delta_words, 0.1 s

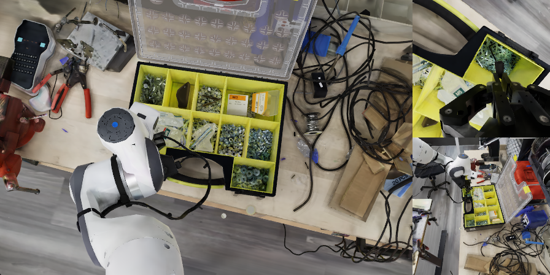R -160 1132 193, 2 100 0, -93 2 -36, 10. Camera 1247, 0 98 21, 100 0 0

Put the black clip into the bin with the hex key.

R left 3 down 41 near 9 cw 1 tipleft 1 close 10
